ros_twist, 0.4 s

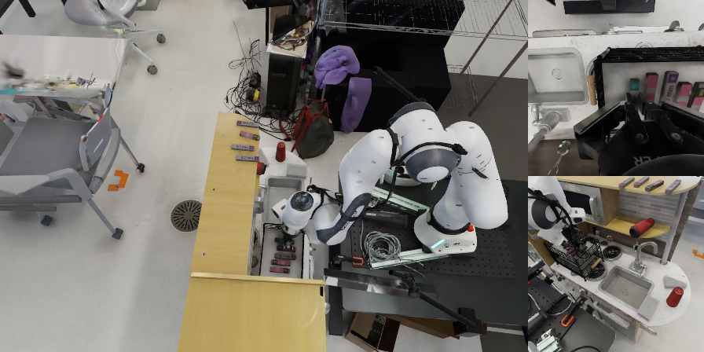R 549 89 152, 9 0 -100, -3 100 0, 15. Camera 572 594 1469, 6 -51 -86, -99 -12 0

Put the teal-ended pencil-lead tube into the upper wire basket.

twist: {linear: {x: -0.002, y: -0.001, z: 0.015}, angular: {x: 0.00, y: 0.00, z: 0.00}}
gripper: {position: 0.030}
